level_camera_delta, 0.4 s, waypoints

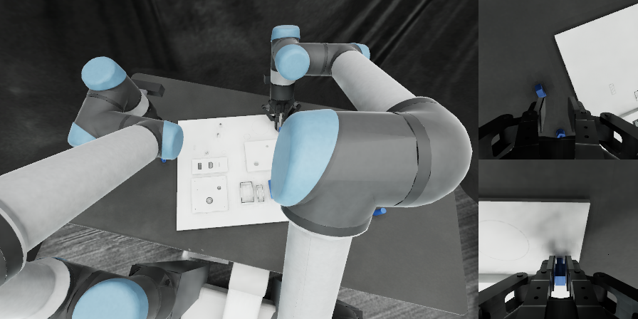R 142 726 421, 5 86 -50, 99 0 11, 11. L -251 677 369, 12 99 7, 96 -9 -27, 26. Camera 758, 0 93 37, 100 0 0

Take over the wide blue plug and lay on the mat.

R493443496500533500489 L500500500500500500499
